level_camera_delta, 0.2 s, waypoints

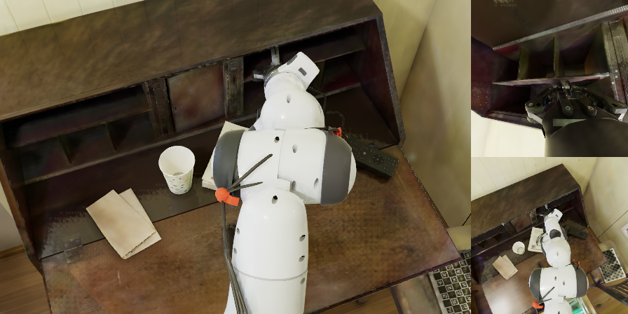R 94 1045 990, -2 52 85, -100 0 -2, 18. Camera 1198, -1 83 56, 100 1 0

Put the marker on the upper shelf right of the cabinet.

R489497502502497500483
